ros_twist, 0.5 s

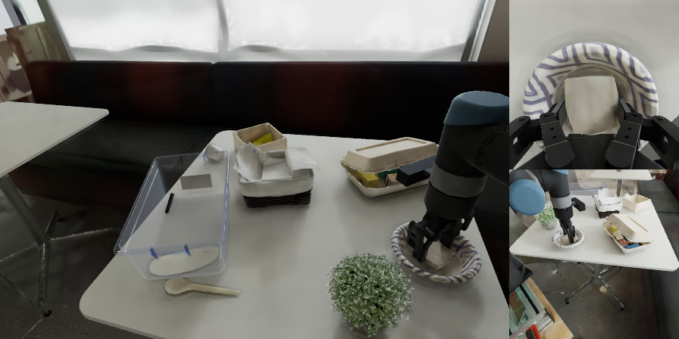R 298 -42 32, 0 0 -100, -45 -89 0, 58. Camera 265 469 517, 57 -61 -55, -76 -64 -8

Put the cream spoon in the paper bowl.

twist: {linear: {x: 0.001, y: 0.001, z: 0.001}, angular: {x: 0.00, y: 0.00, z: 0.00}}
gripper: {position: 0.073}
